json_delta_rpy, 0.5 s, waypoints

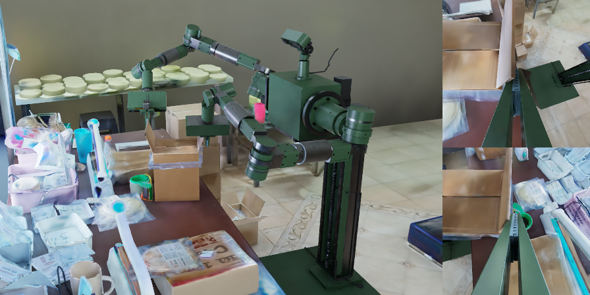R 562 -238 249, 18 62 -76, 96 -28 0, 0. L 382 -17 239, -18 -61 -77, -96 28 0, 0. Camera 946 1676 868, -32 -88 -34, -94 34 0

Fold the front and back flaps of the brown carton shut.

{"right": {"position": {"x": -9.7, "y": 10.6, "z": 9.5}, "rotation": {"roll": -0.4, "pitch": -0.3, "yaw": 0.5}}, "left": {"position": {"x": 16.5, "y": -13.0, "z": 17.8}, "rotation": {"roll": 0.1, "pitch": -0.7, "yaw": -0.3}}}
